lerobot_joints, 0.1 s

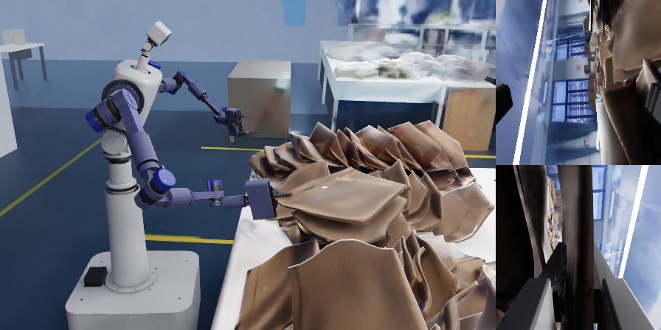R joints -35 44 22 -98 -61 69 27, 699 -475 232, 95 -23 21, -22 -2 98, 8. L joints -4 18 21 -97 137 50 -109, 550 358 277, 56 -82 10, 16 -1 -99, 82. Base. Camera 520 -2032 923, 2 94 -34, 100 -2 0
{"right_j1.pos": -34.9, "right_j2.pos": 44.3, "right_j3.pos": 21.9, "right_j4.pos": -97.5, "right_j5.pos": -61.3, "right_j6.pos": 69.1, "right_j7.pos": 26.8, "right_grip.pos": 10, "left_j1.pos": -3.7, "left_j2.pos": 17.7, "left_j3.pos": 20.7, "left_j4.pos": -96.8, "left_j5.pos": 137.4, "left_j6.pos": 49.5, "left_j7.pos": -109.4, "left_grip.pos": 99, "forward.pos": 0.0, "left.pos": 0.0, "turn_left.pos": 0.0}

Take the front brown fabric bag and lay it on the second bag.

{"right_j1.pos": -34.9, "right_j2.pos": 44.3, "right_j3.pos": 21.7, "right_j4.pos": -97.2, "right_j5.pos": -61.9, "right_j6.pos": 68.7, "right_j7.pos": 27.2, "right_grip.pos": 0, "left_j1.pos": -3.7, "left_j2.pos": 17.7, "left_j3.pos": 20.7, "left_j4.pos": -96.8, "left_j5.pos": 137.4, "left_j6.pos": 49.5, "left_j7.pos": -109.4, "left_grip.pos": 100, "forward.pos": 0.0, "left.pos": 0.0, "turn_left.pos": 0.0}
